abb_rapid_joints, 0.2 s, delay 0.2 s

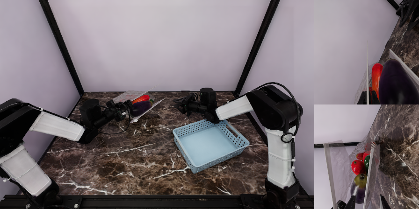R joints 30 118 63 40 -29 82, 458 -86 132, 55 80 -23, -13 -19 -97, 29. L joints -29 94 34 58 11 51, 380 152 199, 76 -64 -3, -43 -48 -77, 2. Camera -180 8 658, 77 1 -64, 0 -100 -1
T_ROB_R: MoveAbsJ [30.2,118.3,63.0,39.7,-29.1,82.1], vmax, fine, tool0;
T_ROB_R: g_MoveTo 29.1;
T_ROB_L: MoveAbsJ [-29.1,93.6,34.0,58.0,11.1,50.7], vmax, fine, tool0;
T_ROB_L: g_MoveTo 1.6;

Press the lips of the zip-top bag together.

T_ROB_R: g_MoveTo 30.1;
T_ROB_L: MoveAbsJ [-28.1,91.9,32.9,61.7,12.8,48.9], vmax, fine, tool0;
T_ROB_L: g_MoveTo 0.0;
